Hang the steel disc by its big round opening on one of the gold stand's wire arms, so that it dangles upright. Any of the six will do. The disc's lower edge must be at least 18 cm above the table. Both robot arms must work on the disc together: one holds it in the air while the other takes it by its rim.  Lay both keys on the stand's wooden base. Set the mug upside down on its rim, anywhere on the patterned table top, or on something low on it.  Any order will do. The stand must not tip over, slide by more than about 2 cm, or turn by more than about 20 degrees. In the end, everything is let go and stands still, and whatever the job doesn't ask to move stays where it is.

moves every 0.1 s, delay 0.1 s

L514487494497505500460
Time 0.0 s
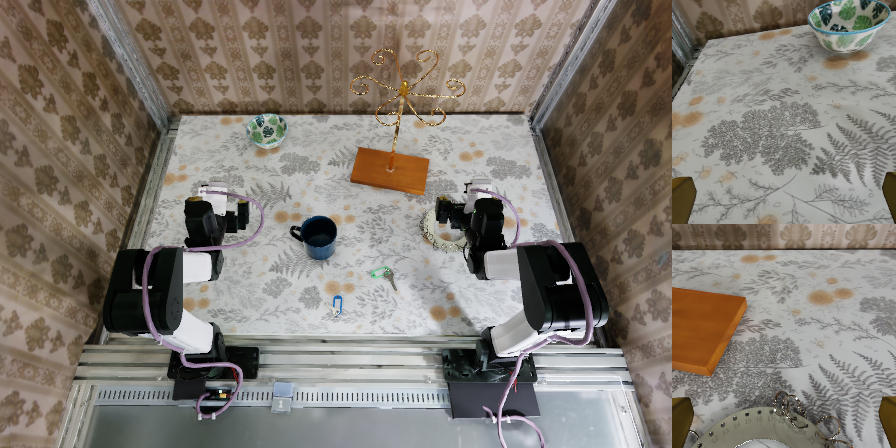C560 R575718393503542591600499496093 L420716392494535594599513501093

L528475488494509500460
L545462482492515499462
L554457480490518499482
L551472478486518500490
L546490475483517501500
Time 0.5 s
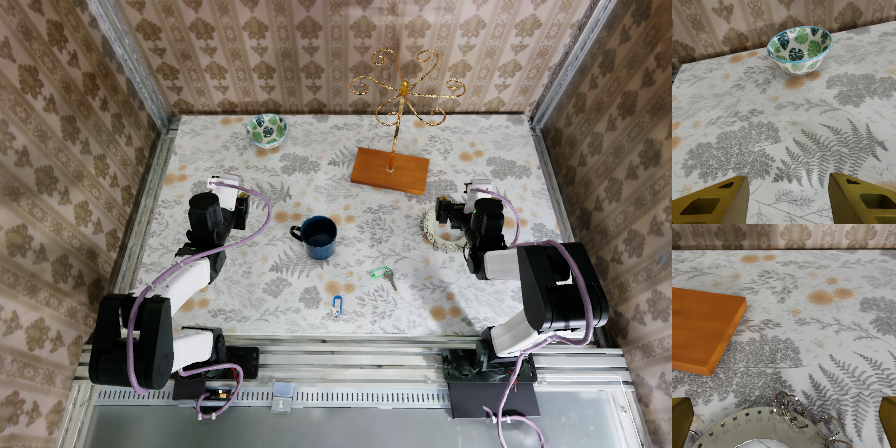C560 R575718393503542591600499496093 L434702388508537593598512487037

L541500474482515502500
L528502480486511501500
L529496482489511501500
L533491482491512501500
L540487481491514501500
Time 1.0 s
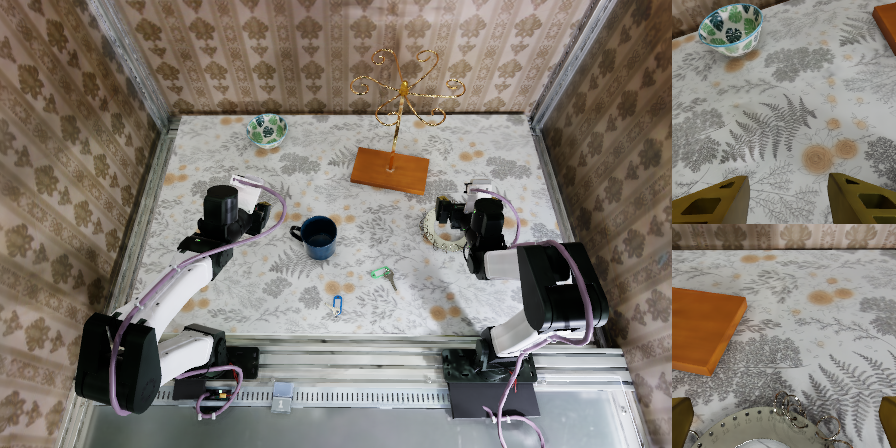C560 R575718393503542591600499496093 L448702380522553582594511468037

L544487480492515501500
L541492480491514501500
L540497480490513501500
L540502480489513502500
L541505481489513503500
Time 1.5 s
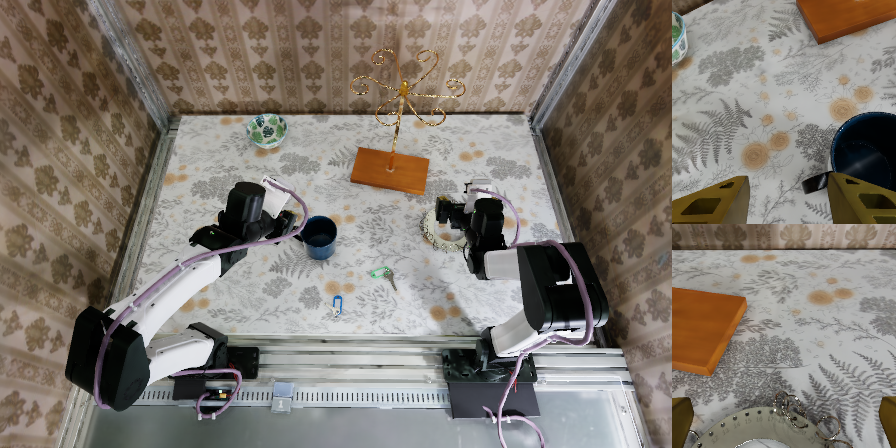C560 R575718393503542591600499496093 L465699373537561570585509448037

L541505481490513503500
L541506481490513503500
L540507481491513503500
L541507481491513503500
L529504487493509502500
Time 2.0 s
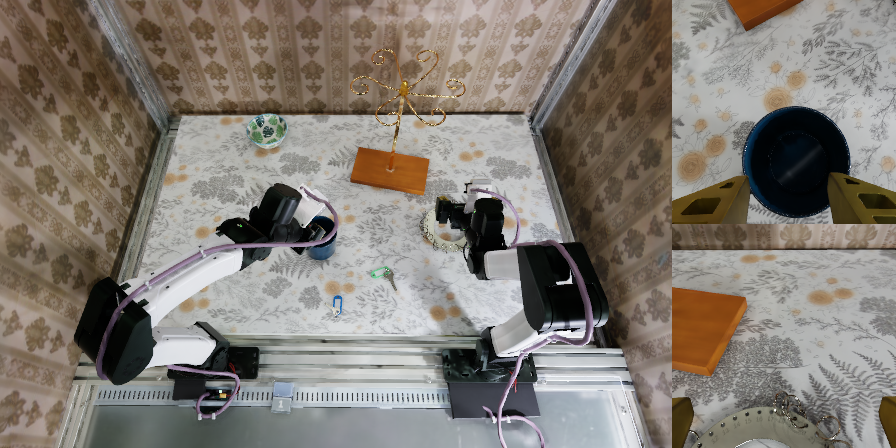C560 R575718393503542591600499496093 L482704366545571555573507432037

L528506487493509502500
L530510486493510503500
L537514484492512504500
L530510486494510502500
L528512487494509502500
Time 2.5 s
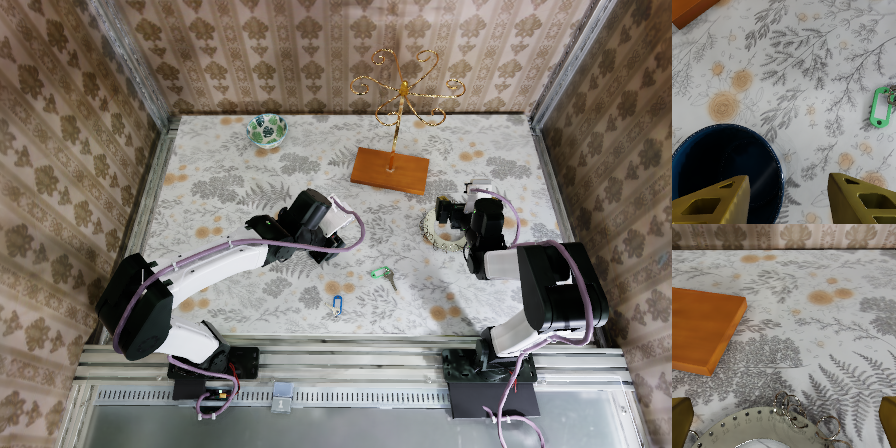C560 R575718393503542591600499496093 L496710359547578541561505421037

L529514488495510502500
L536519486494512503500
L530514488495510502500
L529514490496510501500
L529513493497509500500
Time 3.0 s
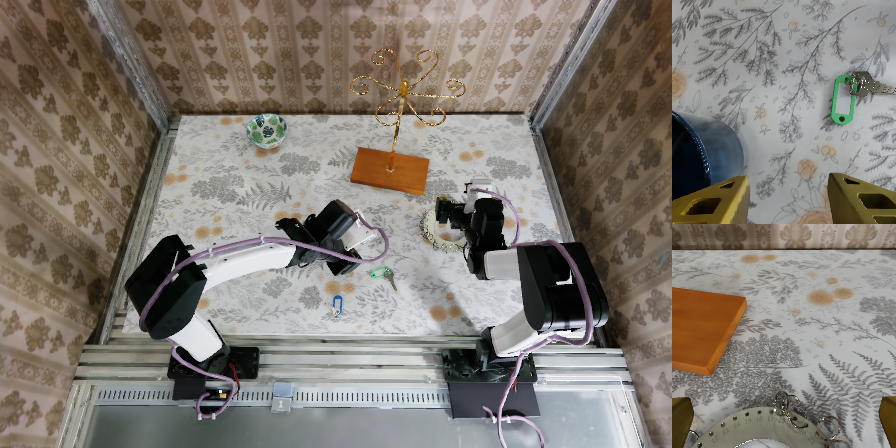C560 R575718393503542591600499496093 L504719354546583531553502415037

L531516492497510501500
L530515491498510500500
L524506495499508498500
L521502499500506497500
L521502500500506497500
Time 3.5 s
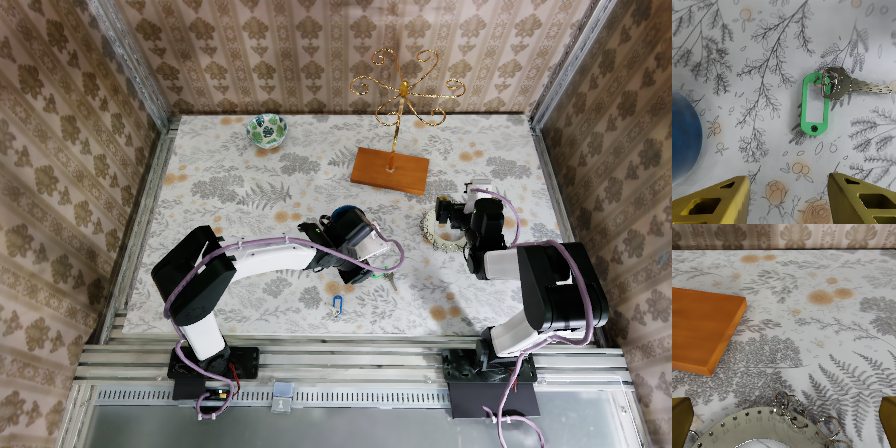C560 R575718393503542591600499496093 L511727351544587523546500411037

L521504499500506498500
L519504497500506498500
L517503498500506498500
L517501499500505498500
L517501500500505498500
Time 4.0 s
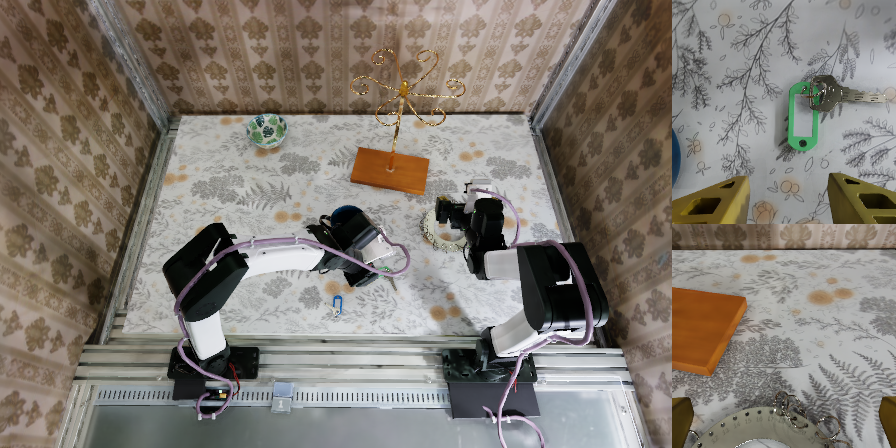C560 R575718393503542591600499496093 L514730350544587520543499410037

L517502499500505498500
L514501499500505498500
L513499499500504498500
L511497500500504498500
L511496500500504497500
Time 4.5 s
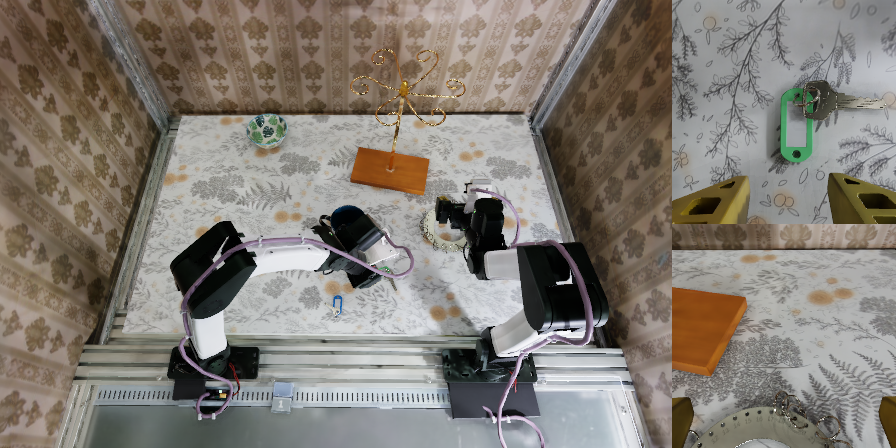C560 R575718393503542591600499496093 L515731349544588519542499409037

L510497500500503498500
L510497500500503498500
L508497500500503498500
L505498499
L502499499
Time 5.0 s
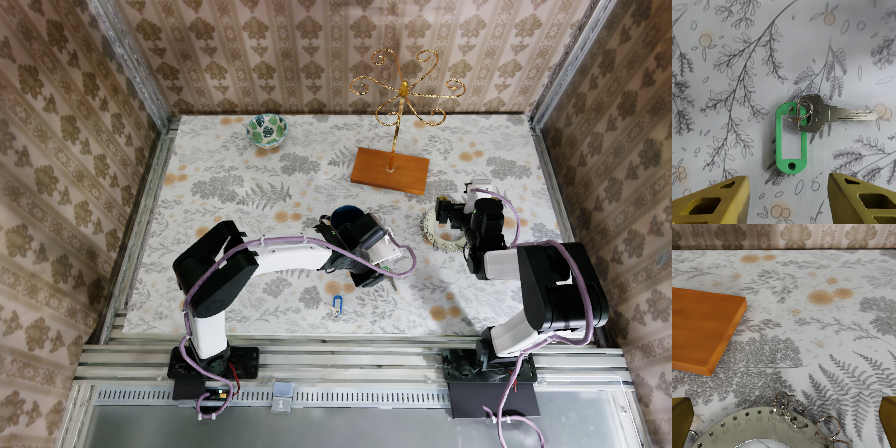C560 R575718393503542591600499496093 L518731349546587518539498408037

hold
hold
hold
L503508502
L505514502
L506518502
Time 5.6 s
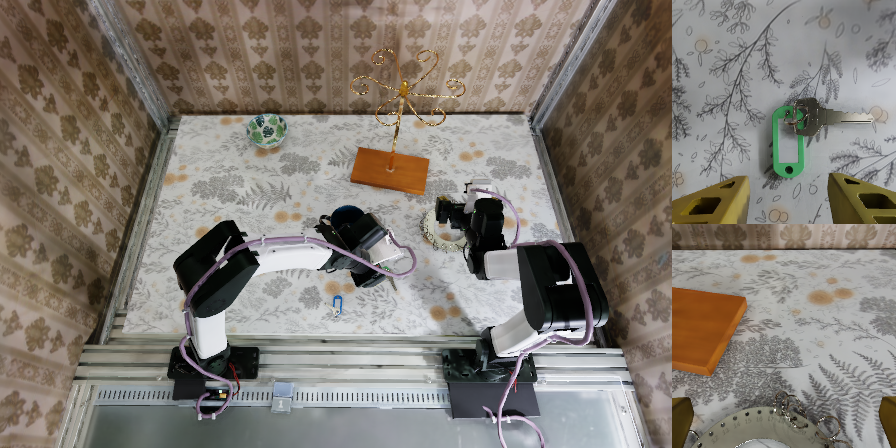C560 R575718393503542591600499496093 L518731349547587518538498408037

L505515502
L504509502502499499500
L502507502
L500508501
L497512500
